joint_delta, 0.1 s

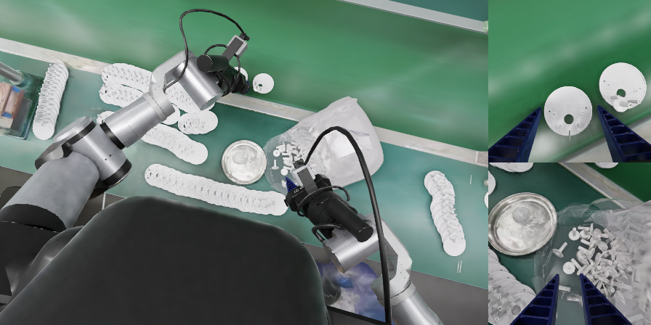R joints 10 -56 29 -131 -33 41 -91, 262 -156 59, 47 48 -74, 71 -70 -1, 27. L joints -46 20 -37 -65 28 52 73, 533 67 17, 52 -23 -82, -40 -92 0, 74. Camera 160 -41 859, 13 3 -99, 23 -97 0

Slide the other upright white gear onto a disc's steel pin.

R500500500500500500500501 L501511505469501522493499
